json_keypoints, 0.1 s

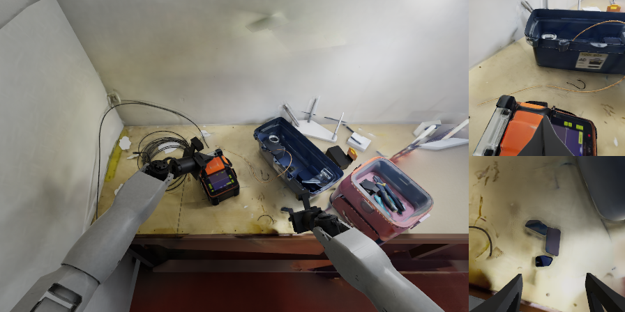R 492 -177 69, 50 14 -85, 27 -96 0, 56. L 662 154 210, 56 -71 -42, -78 -62 0, 0. Base. Head 0 54. Camera 162 60 913, 59 1 -81, 0 -100 -1
{"right": {"points": [431.5, -193.3, 171.5, 482.0, -140.2, 69.1, 502.1, -213.5, 69.3]}, "left": {"points": [594.2, 239.5, 260.5, 653.7, 147.8, 210.0, 669.4, 160.2, 209.9]}, "base": [0.0, 0.0, 0.000], "head": [0.000, 0.946]}

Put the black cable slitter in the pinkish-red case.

{"right": {"points": [428.8, -180.4, 162.3, 478.1, -125.7, 60.1, 499.6, -199.0, 59.9]}, "left": {"points": [594.1, 239.5, 260.3, 653.5, 147.8, 209.7, 669.2, 160.2, 209.7]}, "base": [0.0, 0.0, -0.001]}
